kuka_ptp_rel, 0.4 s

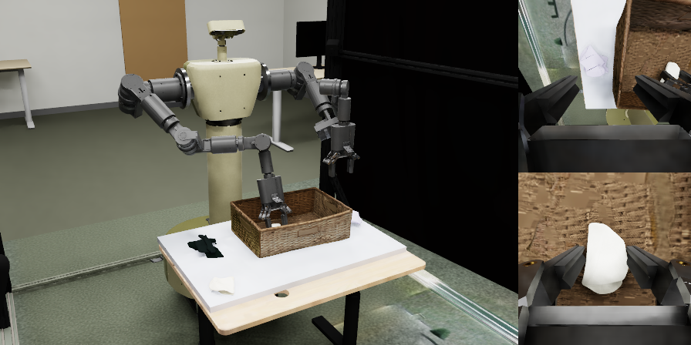R joints -40 113 27 -50 19 84 63, 438 25 21, 33 2 -94, 0 -100 -2, 56. L joints -140 -92 126 -92 -33 130 -49, 471 289 210, 1 0 -100, 0 -100 0, 75. Camera 1909 -836 874, -83 44 -34, 47 88 0

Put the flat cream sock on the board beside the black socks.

R: PTP_REL {A1 1.24, A2 -0.19, A3 0.36, A4 -2.58, A5 0.87, A6 2.91, A7 0.37}
R: GRIP(54.1)
L: GRIP(77.6)
